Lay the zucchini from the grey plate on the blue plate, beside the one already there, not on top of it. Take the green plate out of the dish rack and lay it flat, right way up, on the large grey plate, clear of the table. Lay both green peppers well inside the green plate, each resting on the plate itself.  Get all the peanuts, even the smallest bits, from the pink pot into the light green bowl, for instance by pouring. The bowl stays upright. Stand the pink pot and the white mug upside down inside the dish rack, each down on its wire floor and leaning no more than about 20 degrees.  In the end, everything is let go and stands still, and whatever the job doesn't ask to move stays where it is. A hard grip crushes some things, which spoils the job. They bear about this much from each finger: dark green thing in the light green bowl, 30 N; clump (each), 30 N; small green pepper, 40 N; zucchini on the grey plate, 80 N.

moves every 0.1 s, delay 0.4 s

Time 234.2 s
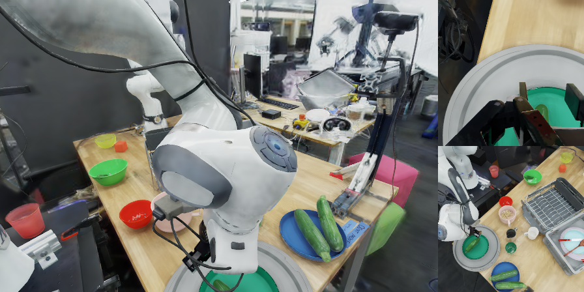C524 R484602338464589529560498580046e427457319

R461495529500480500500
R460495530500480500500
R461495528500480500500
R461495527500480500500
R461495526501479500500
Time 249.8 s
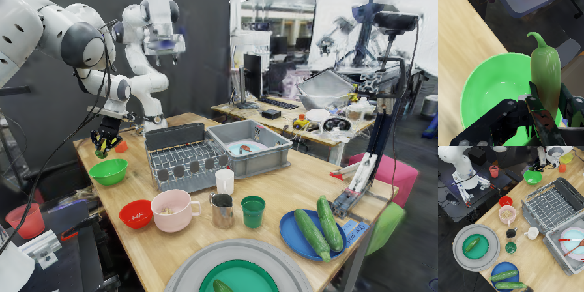C524 R371597454473579444405469502025e410483389

R535491461507494496500
R530493466506494496500
R532493464507494495500
R533494463507494495500
R536494460507493495500
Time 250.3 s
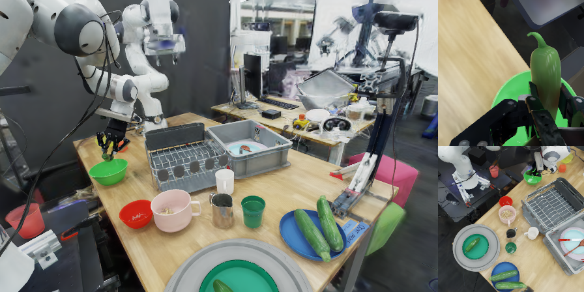C524 R382596446473581447406467499025e414477381

R531495465506494495500
R532495465506494495500
R533495464507494495500
R536495461507493494500
R530495466506494494500
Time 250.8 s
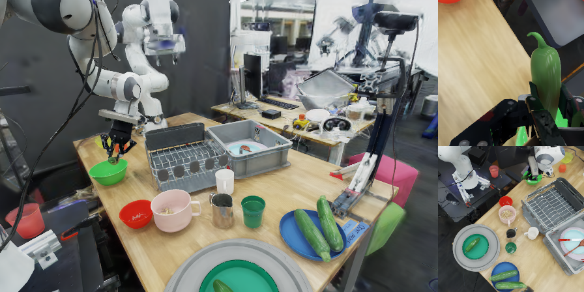C524 R394595435475584451406468493025e416468371

R531495465506494494500
R532495464506493495500
R536495461506493495500
R531496466505494495500
R531496465506494494500
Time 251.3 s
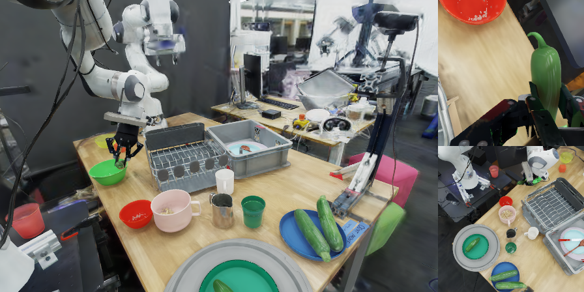C524 R405595426477587456406469488025e416460362

R532496465506493494500
R535496462506493494500
R529496466505494495500
R530496465505494495500
R531497464505494495500
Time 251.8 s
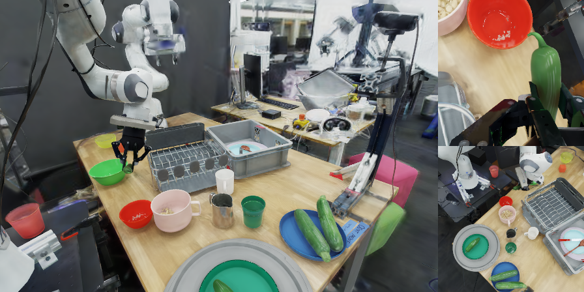C524 R417594416480590461406471482025e413454354

R534497462505494495500
R528497467504495495500
R529497466504495495500
R530497465505494496500
R534497462505494496500
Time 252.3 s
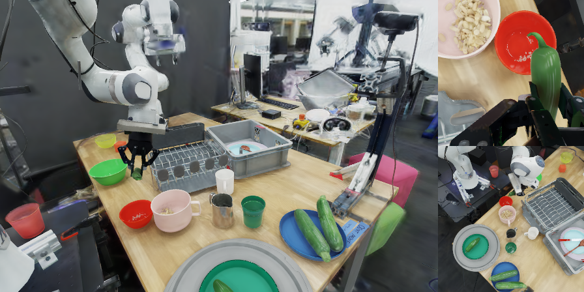C524 R429594405483592466407474476025e409450347

R528497467504495496500
R528497466504495496500
R528498466505495496500
R532498463505494496500
R526498468504495497500
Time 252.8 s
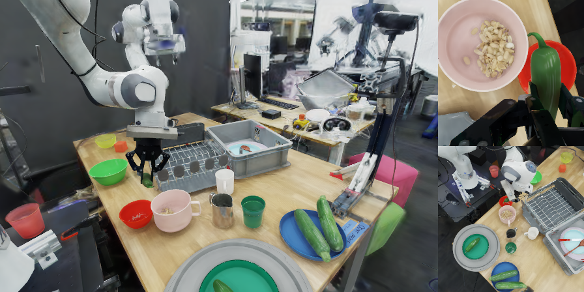C524 R441594395486595471407477471025e406447342

R526498468504495497500
R527499468504495497500
R530499465505495496500
R525499470504496497500
R525500469504495497500
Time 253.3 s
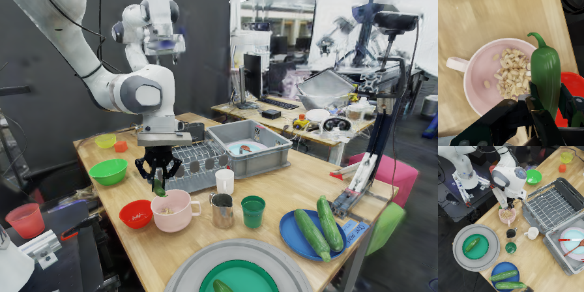C524 R452594384488596476408480465025e405446338

R527501468504495497500
R530502466504494497500
R524502471503495497500
R525505471504495497500
R527508471504494497500
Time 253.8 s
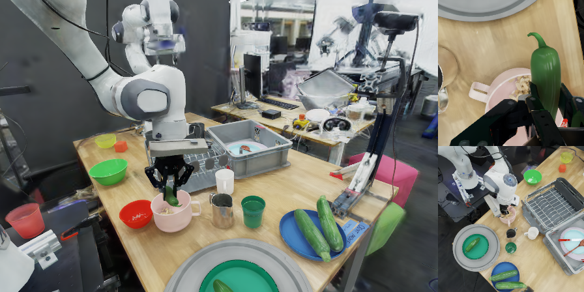C524 R463594374490598481409483461025e405446335

R531510469505494497500
R526510474504495498500
R528512475504495499500
R531513476504494499500
R535515474505493498500
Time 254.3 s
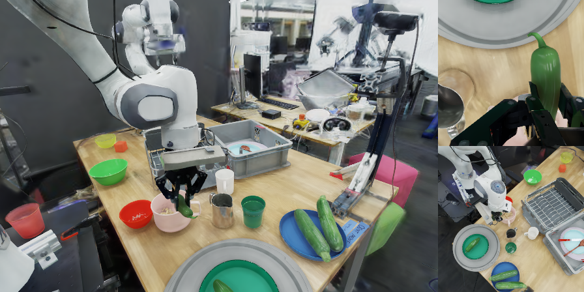C524 R474595363493599486411488457025e408446331

R529514479504494498500
R530516478504495499500
R531517477504494499500
R535518475505494498500
R530516480504495498500
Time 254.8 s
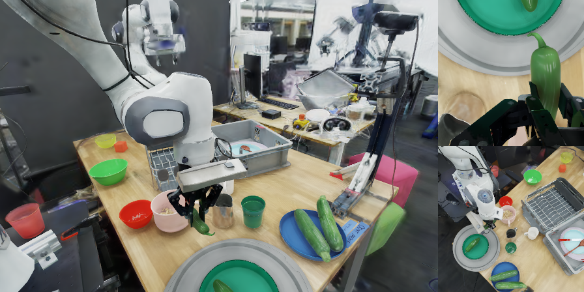C524 R484597353494599491412490453025e413448327

R530519479505495499500
R531520479505494499500
R535522476505494498500
R530519481504495498500
R531521480504495498500
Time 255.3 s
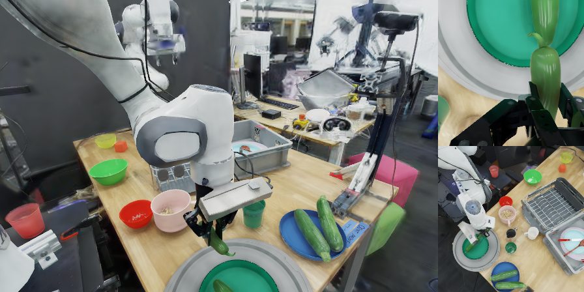C524 R495602343495600496414493449025e422453320

R532522480505495498500
R534523479505494498500
R530521481504495498500
R521525489503496498500
R513527497502497499500
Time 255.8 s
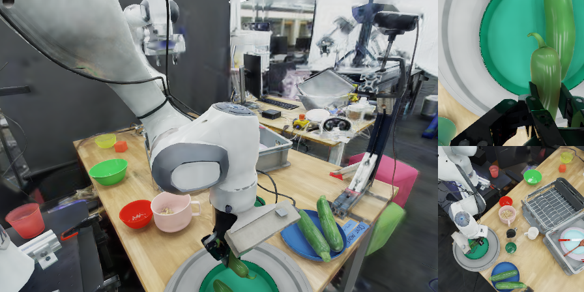C524 R505608334495600501416497446025e429460313

R507528503501497499500
R505525505501497498500
R505521505500497498500
R505517504500498498500
R505514504
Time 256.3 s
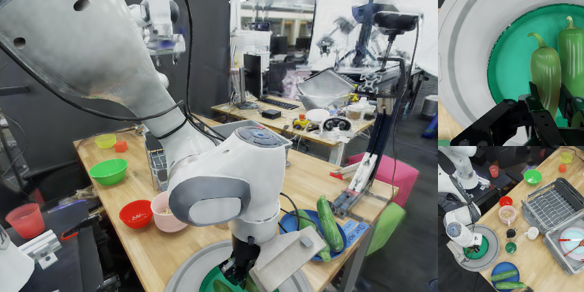C524 R511616328495600505417499444025e436467307

R505513504
R505512504499498498500
R504513504
R504510504
R504507504
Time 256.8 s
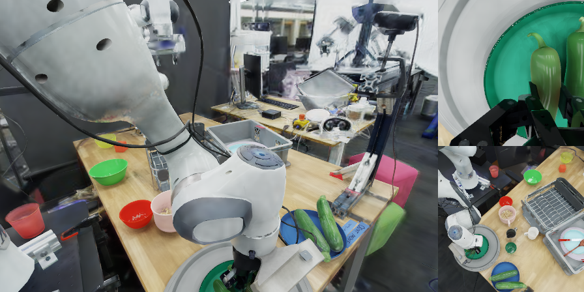C524 R511622328495600506418499443025e439471306

R504505504
R504503504
R503502504
R501501503
hold
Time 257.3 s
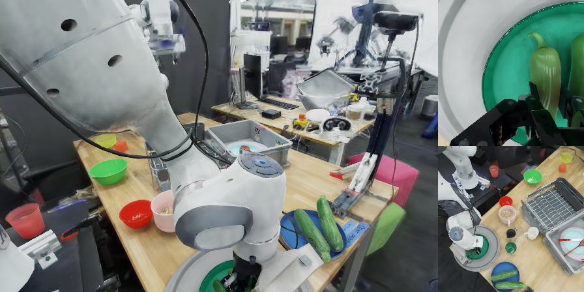C524 R512625328495600506418499442025e441473306

hold
hold
hold
R499500500500500500512
R500500500500500500512
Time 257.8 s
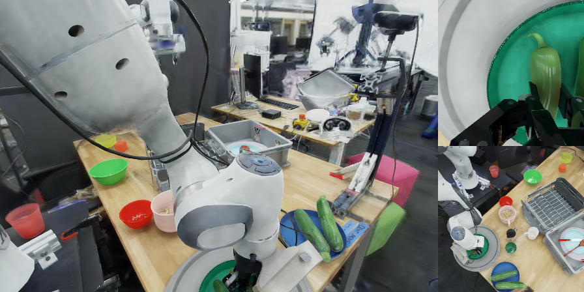C524 R513625329497600505419500442025e441473307

R499500500500500500510
hold
hold
hold
hold
